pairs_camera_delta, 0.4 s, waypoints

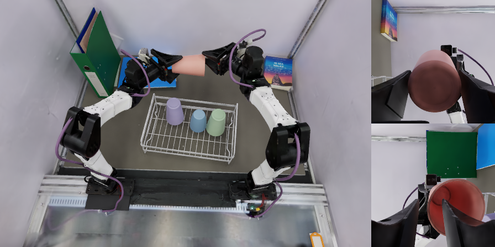R 80 -262 840, -69 -59 42, 11 48 87, 35. L -28 -241 876, 73 -60 33, 0 -49 -87, 70. Camera 970, 0 -47 -88

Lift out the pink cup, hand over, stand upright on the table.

R: position x=-10 y=-3 z=+1 rotation rx=+0.0 ry=+0.3 rz=+0.7 grip=+1 | L: position x=+0 y=+0 z=+0 grip=-40
